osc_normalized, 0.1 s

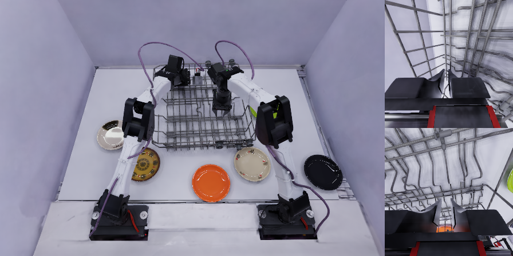R 434 -91 44, 19 -4 -98, -12 -99 2, 26. L 661 110 37, 67 -29 -69, -73 -4 -69, 11. Camera -117 47 858, 50 -1 -86, -1 -100 1

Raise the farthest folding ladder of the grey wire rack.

[0.000, 0.000, 0.000, 0.000, 0.000, 0.000, 0.38, 0.000, 0.000, 0.000, 0.000, 0.000, 0.000, 0.74]
